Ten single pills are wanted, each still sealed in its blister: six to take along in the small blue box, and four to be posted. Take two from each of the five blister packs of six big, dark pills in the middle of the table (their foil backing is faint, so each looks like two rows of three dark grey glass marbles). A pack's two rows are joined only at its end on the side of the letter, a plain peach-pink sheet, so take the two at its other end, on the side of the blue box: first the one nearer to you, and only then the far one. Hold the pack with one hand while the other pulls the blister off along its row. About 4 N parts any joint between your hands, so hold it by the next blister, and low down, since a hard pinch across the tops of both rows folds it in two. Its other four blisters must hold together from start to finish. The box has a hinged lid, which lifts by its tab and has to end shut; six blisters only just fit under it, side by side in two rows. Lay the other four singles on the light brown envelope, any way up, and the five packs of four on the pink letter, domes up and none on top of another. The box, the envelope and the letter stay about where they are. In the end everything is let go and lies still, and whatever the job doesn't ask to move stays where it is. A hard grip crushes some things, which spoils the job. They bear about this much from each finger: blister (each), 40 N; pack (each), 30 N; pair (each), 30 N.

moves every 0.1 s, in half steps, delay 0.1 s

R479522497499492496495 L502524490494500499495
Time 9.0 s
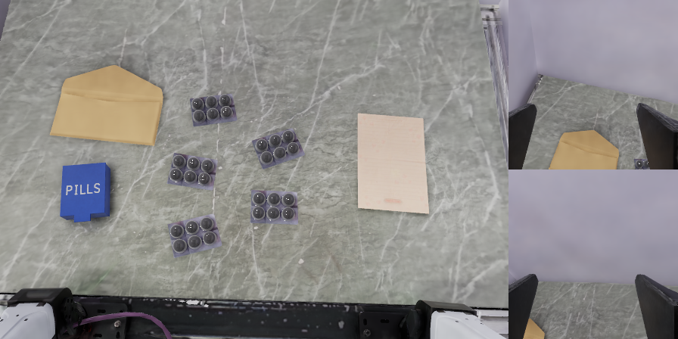C570 R565566339478487597592530525086 L416580326487501599598486513086

R459546495497484490495 L505550481487502500495
R450556493497480487490 L507564474486502502490
R437550487502476483492 L507568465483502501490
R435538481509474482494 L508570462483502501490
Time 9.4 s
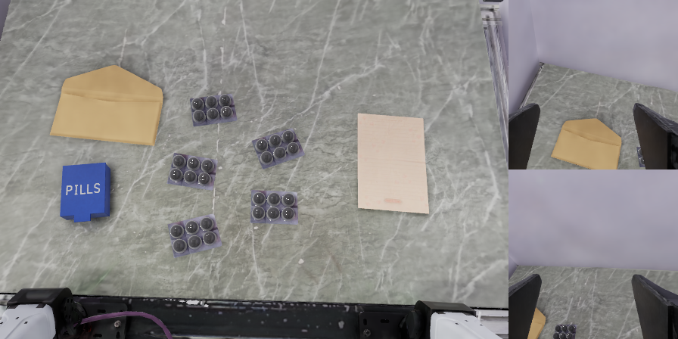C570 R561576340473495596591530528078 L416588324487507599598487514078

R430538478510474481500 L510576463481504503490
R448520481513478484500 L507562474486502502490
R447518484513478484500 L508562475484502503490
R447524487513478484500 L508564475484504503490
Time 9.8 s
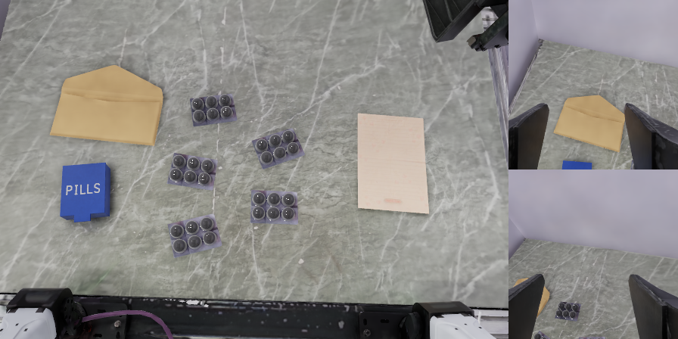C570 R551586338461499592589526538075 L417598318489515598598488513064

R435538484511474483500 L508578470481504503490
R446528485511478485500 L505564472484502503490
R449526486511478485500 L508560472484502503493
R447524487513478484500 L508562475484504503500
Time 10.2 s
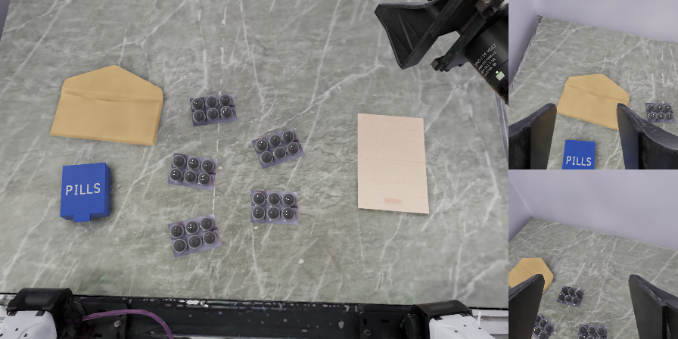C570 R543595337451504587586521547075 L418608314490523597599489513051

R436536483511474483500 L507578471481502503500
R446526485513478487500 L504566476484502503500
R450528487511478488500 L505564475484502503500
R449530488511476488500 L504564476484502503500
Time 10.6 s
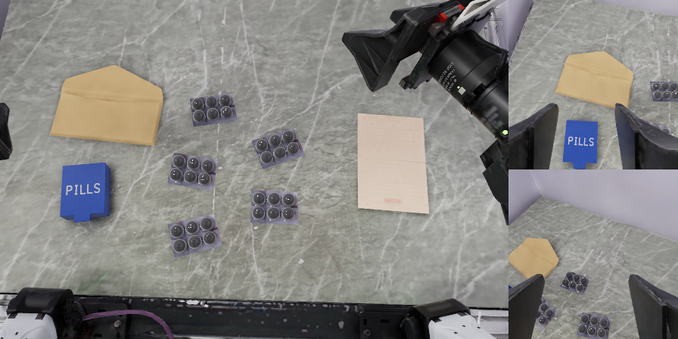C570 R535604335443509581581516556075 L419619310491531595599491512049

R436538486511472485500 L505578472481502503500
R446530488511476488500 L503564479484502503500
R444536492508476488500 L505566478484502503500
R445542497507478486500 L505564478484500503500
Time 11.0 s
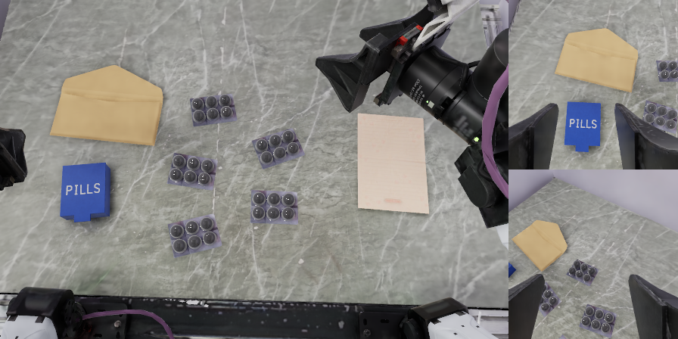C570 R527612332434513574575512565075 L420629306493539592599493511049

R435554494506474485500 L507578474481502503500
R446544495505478488500 L503562479484500503500
R446546495505476488500 L500564479483498501500
R444544495508476488500 L500566479484498500500
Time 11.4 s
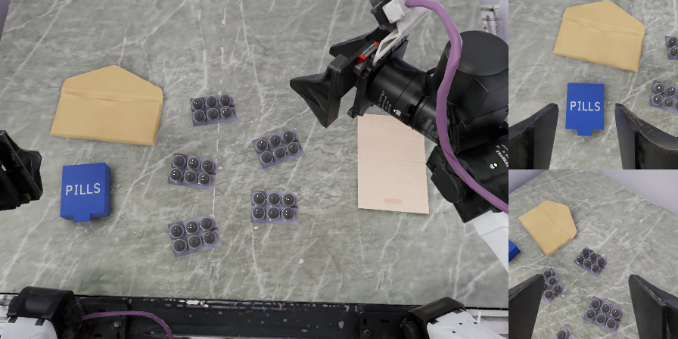C570 R519621331428520567569509572075 L421639303494546588599495510049

R433552491508472488500 L504580476482500500500
R444544492507476489500 L500566479484498500500
R445544494507476489500 L503564482484500500500
R444542495507476489500 L504566483484500500500
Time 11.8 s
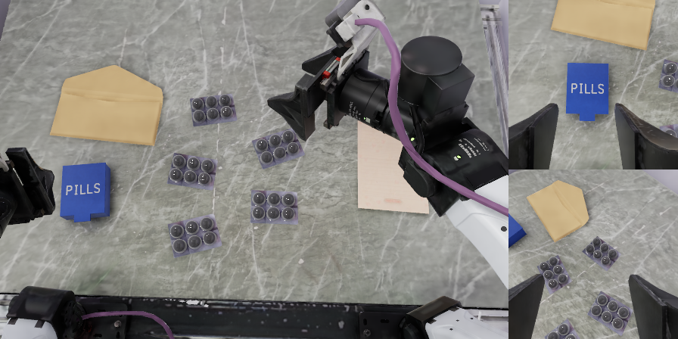C570 R511630330423526558561506579075 L421650299494554584600497509049

R434552490508472488500 L505580481483500501500
R445546491505476491500 L504562483487500500500
R447550492505476491500 L503560487487500500500
R445546494507474489500 L499560490487498500500
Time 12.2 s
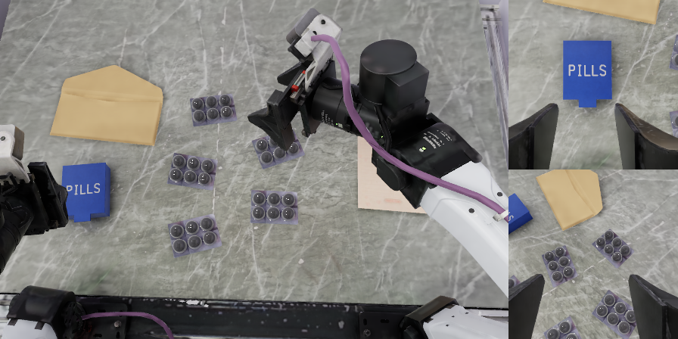C570 R504639329419532549553504585075 L422661297495561579600498508049

R433554491507470489500 L501576489484498500500
R443542491506474492500 L502558493489498499500
R444538492506474492500 L503544500493498498500
R442532493508474494500 L505534506497500497500
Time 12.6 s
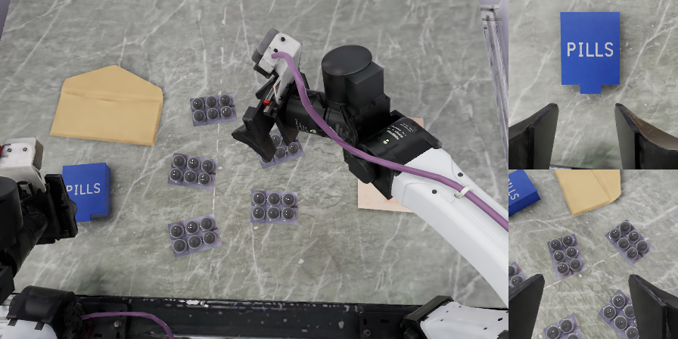C570 R496650327417539539544504590075 L422672294494569572600501508049

R431540492508470494500 L504542507495500497500
R438526494509474495500 L505534506
R439524496509474495500 L505516509
R438520497510472497500 L506502510
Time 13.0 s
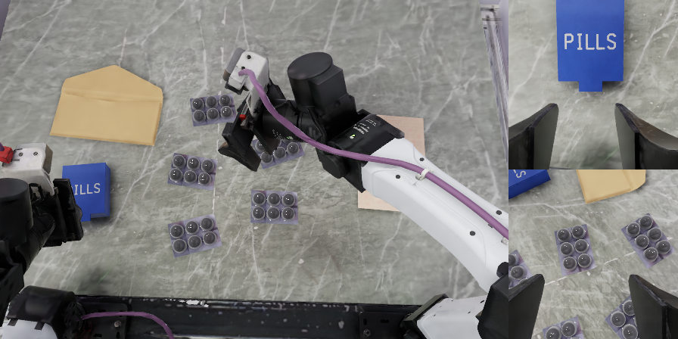C570 R489661325416547529535504594075 L422678293494572569600501508049

R428528498509470495500 L505498509
R440528493507474496500 L504500507
R443536491505478496500 L504500507
R444538489504480499500 L505500506
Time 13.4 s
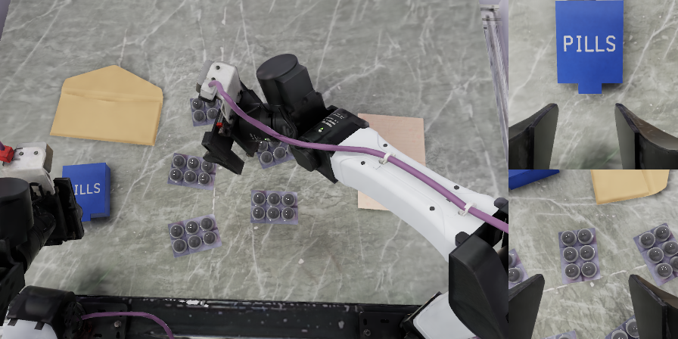C570 R482669325416551520525502597075 L422678294494571570600501508049

R435542494506480501500 L504500505
R442532496507484502500
R449528498509488505500
R457516505511492509500
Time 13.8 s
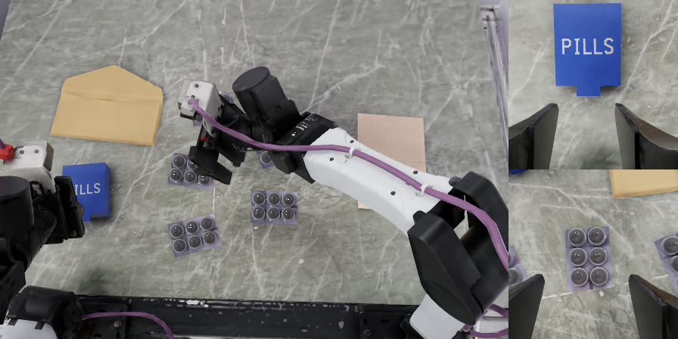C570 R476680322418555513519505598075 L422678294495571570600500507049

R460512508513494513500
R465520505511496509500
R474516501508496506500
R482518500507496505500
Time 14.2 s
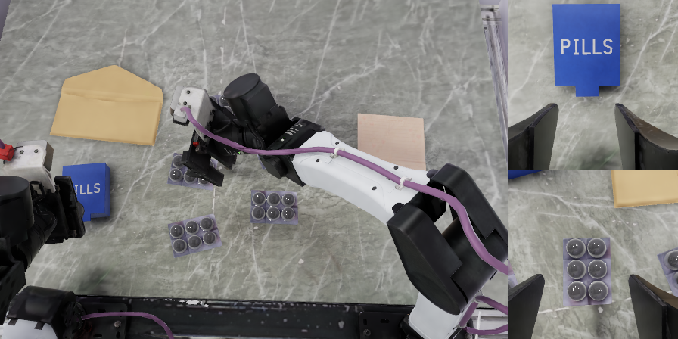C570 R472683323416553513517502599075 L423678295495571570600500508049

R486514502505498503500
R490518501
R492520499
R493520498
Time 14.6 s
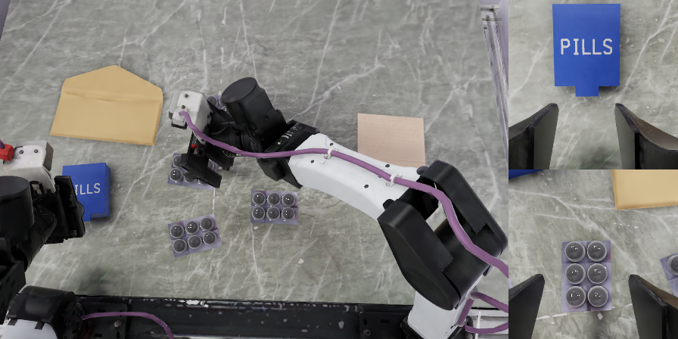C570 R471686323416552513516501599075 L423678295495571570600500508049

R492520499
R492520499
R492516499
R490510498
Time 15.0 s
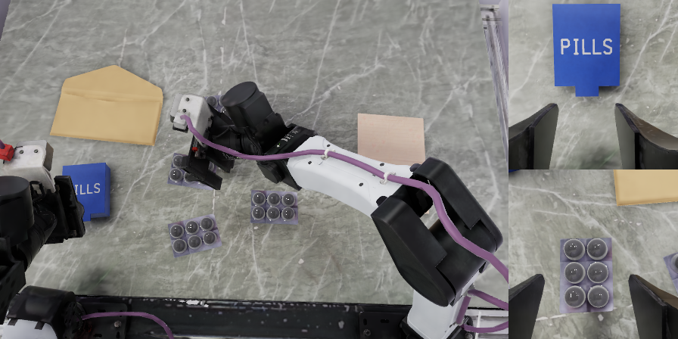C570 R471688323416552513516501599075 L423678295495571570600500508049

R490504498
R492502499
R492502499
R492504496
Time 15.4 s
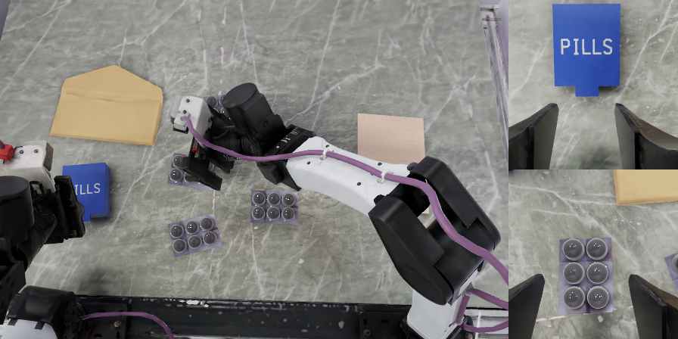C570 R471689323415552514516501599075 L423678295495571570600500508049

R493504498
R496504498
hold
hold
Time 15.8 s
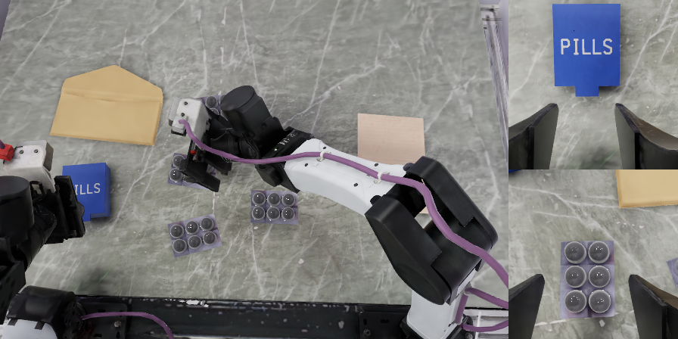C570 R470690323415551513516500599075 L423678295495571570600500508049

hold
hold
hold
R494514499500498500495 L498520501
R489526499500498500495 L498538501
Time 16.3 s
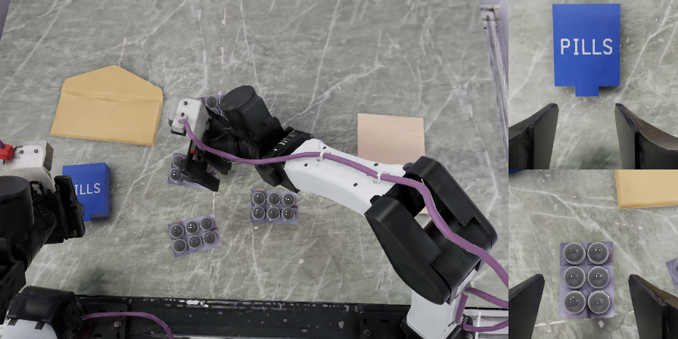C570 R470689323415551514516500599074 L423678294495571570600500508049

R489542499500496500494 L498554501
R489548496 L498552507
R492546496 L500542513510500499500
R493540498 L501540517513500500500
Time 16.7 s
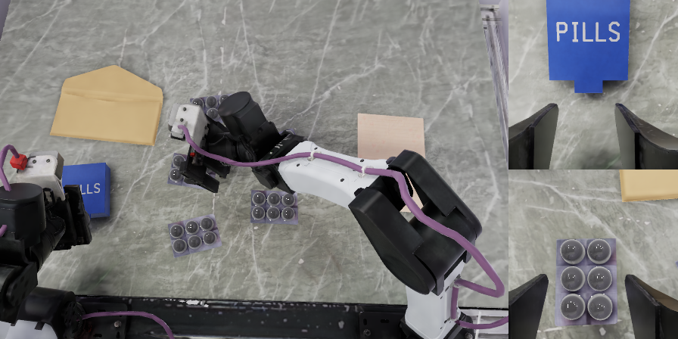C570 R469697323416552513515501599068 L422688292494575566600501508049

R492528499504498505500 L501538517513502500500
R492520499504498505500 L500538518513502500500
R492512499504498505500 L501528520512502498500
R493506501 L501520520513502500500
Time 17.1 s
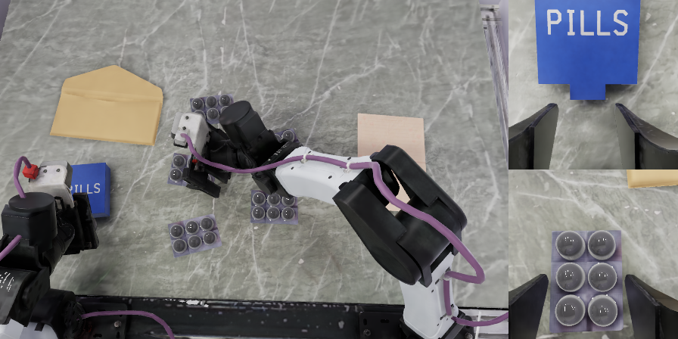C570 R469703323416552513515501599068 L422699292494575566600500509049

R493502501 L502508522511502501500
R494500499 L503504519511502501500
R496498498 L501496517508502501500
R496498498 L502494514508502501500
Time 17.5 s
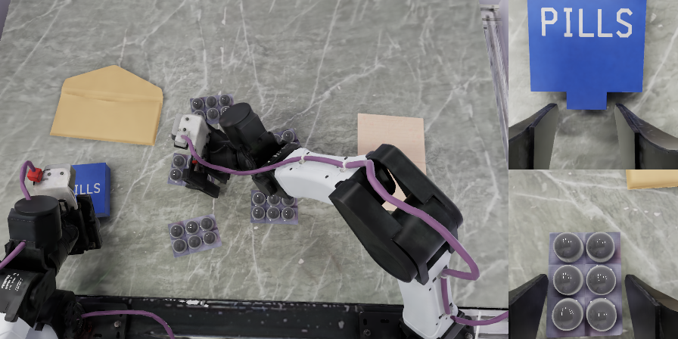C570 R469703323415551513515500599068 L422701293494573568600499509049

R497498497 L502492512506502501500
R497498497 L501494510506502501500
R497500497 L501494507
R497500497 L501494507
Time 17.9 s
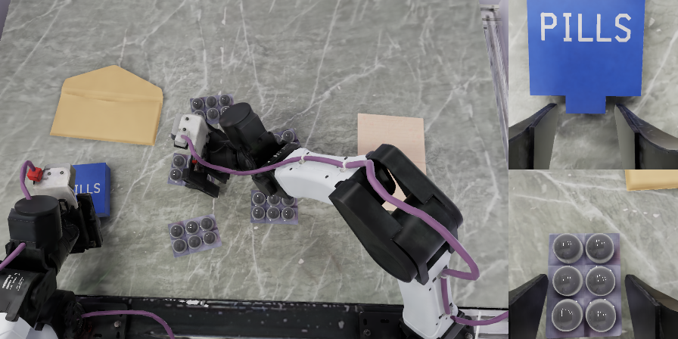C570 R469703323415551513515500599068 L422701294494572569600499509049

R497500497500498500495 L499494506504502502495
R499500498500498500495 L499496506504502502495
R499500498500498500490 L500498503501502502490
R499498498500498500490 L500498503501502502490
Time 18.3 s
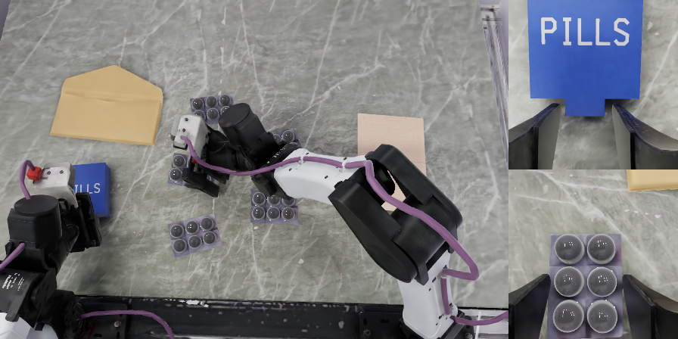C570 R468703323415551513515500599063 L422700295494571570600499509044

R499498498500498500490 L500498500501502502490
R499498498498498501490 L500498500500500500490
R500498500498500501490 L500500500500500500490
R500498500500500500490 L500502497498500501490
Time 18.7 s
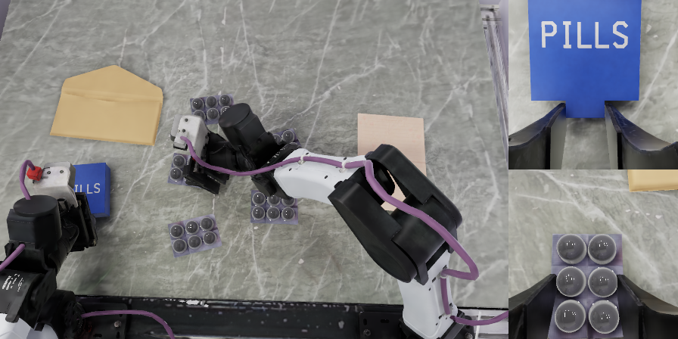C570 R468703323415551512514500599050 L422700295495571571600499508030

R500498500500500500490 L499502498498500501491
R500498500500500500495 L500502497498500501495
R500498500500500500495 L500502497497500500495
R500498500500500500495 L500502497499500498495
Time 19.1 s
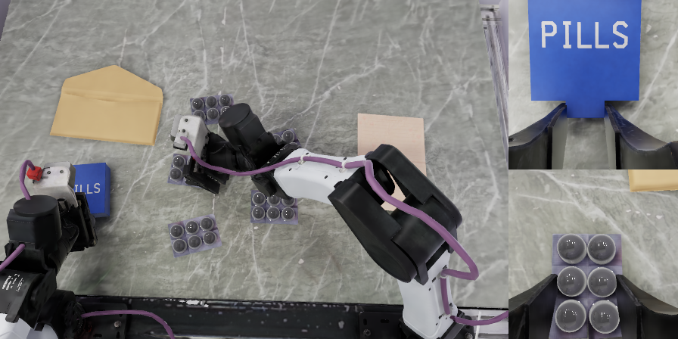C570 R468703323415551512514500599050 L422700295495571571600499508030

R500498500500500500505 L500502497499500498505
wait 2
R500486500500508500500 L499496498493500501500
R500474503500516500500 L499490498487500500500
R500466503500532500500 L500482497477500498500
R501460504500546500500 L501476494470500499500
R505454509501556502500 L501468494466500497500
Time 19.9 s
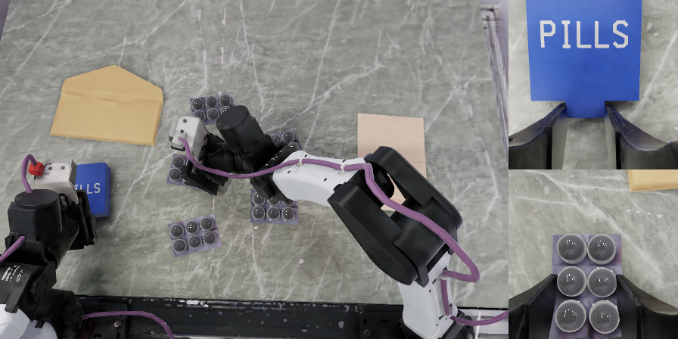C570 R468703322416552516519500598050 L422700295495575566600500508030

R504448517503562503500 L499464493463500497500
R505440527505566506500 L498462494463500497500
R504434533508568509500 L498462494463502497500
R504432533509568511500 L498462494463502497500
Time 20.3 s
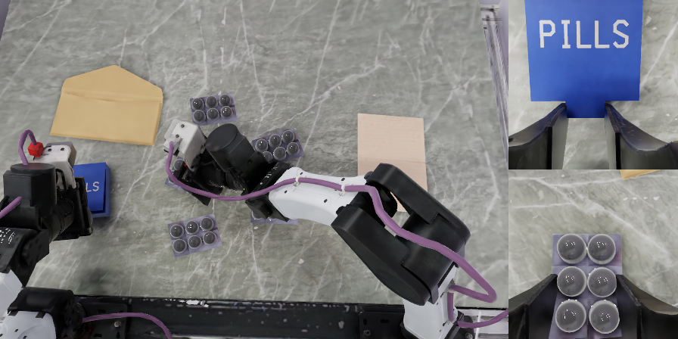C570 R468702320424556532539500592050 L422695295496586551600500509030

R507434530508570509500 L499460496462502495500
R510436531508570509500 L499460496461500496500
R513438528508572509500 L497460497463500497500
R513448531508572509500 L499460498463500497500
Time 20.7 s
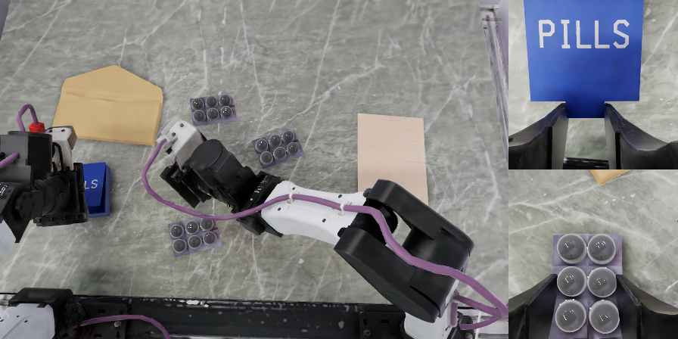C570 R468699320436556553563499578050 L422690297497595532600500508030

R510456534509572511500 L497460500465500495500
R510468534509568511500 L497460503463500497500
R513486534508566509500 L497460503463500497500
R516506528507552505500 L498462504468500496500
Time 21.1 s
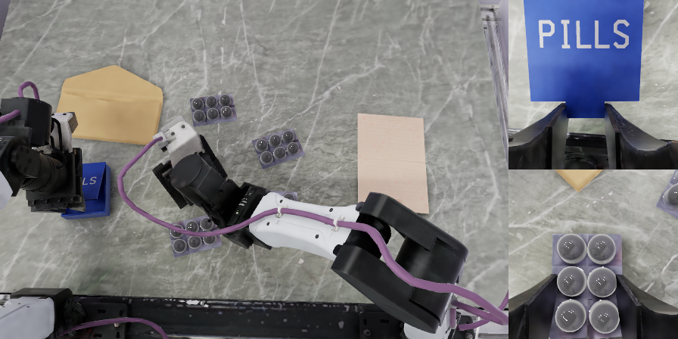C570 R467695321448554567578499562050 L422686299499599517600500508030

R519520526505538503500 L497466503473500496500
R519518523505526503500 L497470500479500497500
R514504523507520505500 L497474500485500497500
R510498521508518506500 L498474501487500497500
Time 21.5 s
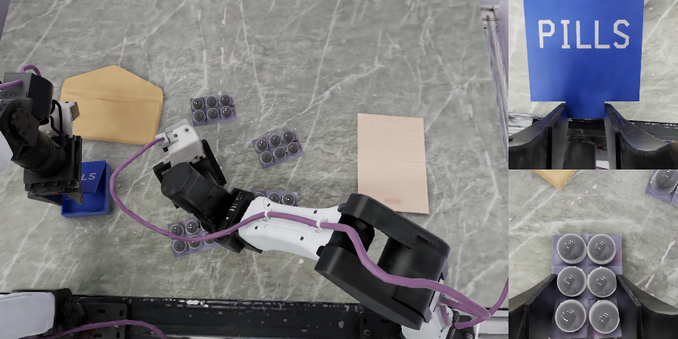C570 R468700322457554572585498552050 L422683301500600505600500508030

R508500519508516506500 L499476506487498497500
R508504519508516506500 L499474511487498497500
R508504516507514505500 L499476511490498498500
R508500516507514505500 L499478508493498498500
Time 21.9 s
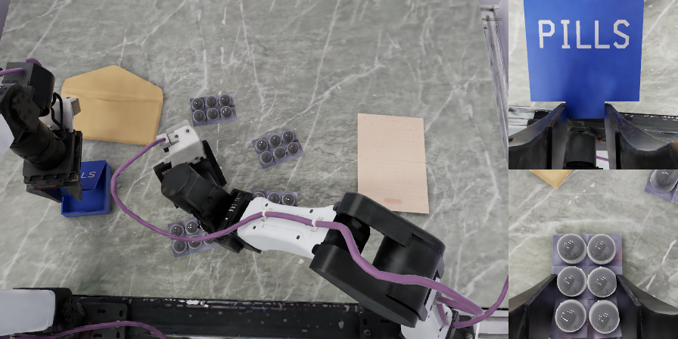C570 R468702323458554573586498551050 L422682303500600499600500508030

R510496515507514505500 L498480501
R508492516508514506500 L500482500
R508492516508514506500 L500482500
R510494515507514505500 L499482498
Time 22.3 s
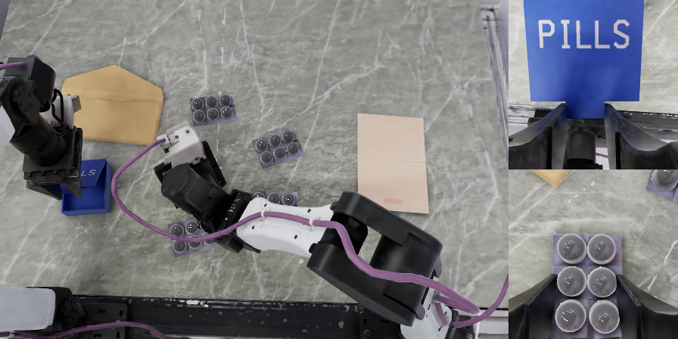C570 R468702323458554573586498551050 L422681303500600498600500508030

R510496512505512503500 L499484498
R509498508504508502500 L500488500
R507500505503506500500 L500494500
R503500503
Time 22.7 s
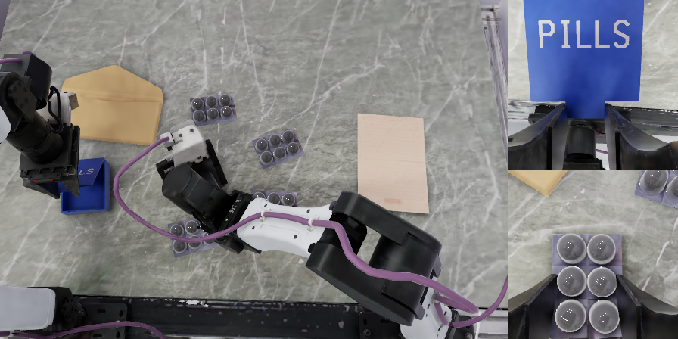C570 R469701325461551576589498547050 L421679303501600497600500509030

hold
hold
hold
hold
